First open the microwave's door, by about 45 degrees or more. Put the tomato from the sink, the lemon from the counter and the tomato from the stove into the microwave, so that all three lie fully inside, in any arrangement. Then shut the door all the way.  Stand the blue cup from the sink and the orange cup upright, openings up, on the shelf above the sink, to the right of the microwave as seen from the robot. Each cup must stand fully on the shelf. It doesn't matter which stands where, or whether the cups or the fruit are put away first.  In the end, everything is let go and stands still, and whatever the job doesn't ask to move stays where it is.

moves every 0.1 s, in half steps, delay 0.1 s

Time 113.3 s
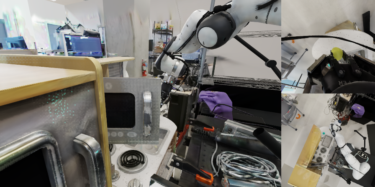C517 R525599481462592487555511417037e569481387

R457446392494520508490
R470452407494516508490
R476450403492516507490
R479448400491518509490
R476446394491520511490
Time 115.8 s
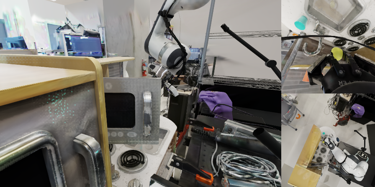C517 R492571418438578495512503401037e565433354

R489452418498512510490
R490452416498512510490
R486448415497512512490
R482446408496514514490
R491454423498512510490
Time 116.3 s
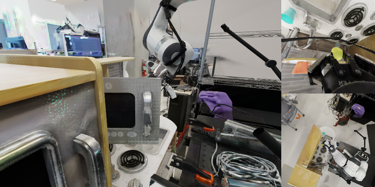C517 R485565406432573499502500400037e567428348

R490452421498512510490
R488450420499512513490
R483446413498514514490
R492454426499510511490
R490454425497510512490
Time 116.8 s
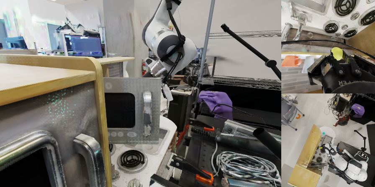C517 R478559393426567503494497400037e569424343

R487452424496512514490
R481448417495514515490
R489456429497510512490
R477460435498508510490
R463464446499508511490e504488458
